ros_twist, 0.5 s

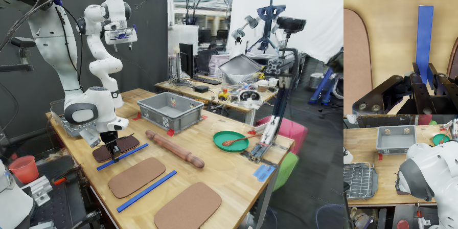R 347 154 29, 0 -1 -100, -12 99 -1, 18. Camera 219 -526 546, 51 75 -43, 81 -58 -5

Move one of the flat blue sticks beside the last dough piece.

twist: {linear: {x: 0.004, y: 0.025, z: -0.005}, angular: {x: 0.00, y: 0.00, z: -0.01}}
gripper: {position: 0.000}
